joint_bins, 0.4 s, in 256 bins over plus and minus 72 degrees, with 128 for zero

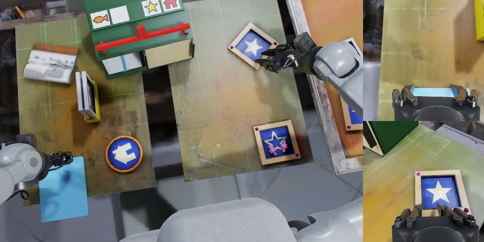R joints 46 13 -97 96 74 -32 -21, 544 -329 33, 45 36 -81, 62 -78 -1, 33. L joints -90 -36 157 -123 -135 22 -25, 342 345 8, 22 -1 -98, -3 -100 0, 77. Camera 112 5 1153, 24 -4 -97, -18 -98 0

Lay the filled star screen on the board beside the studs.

129 140 124 109 129 134 116 93 128 128 128 128 128 128 128 218
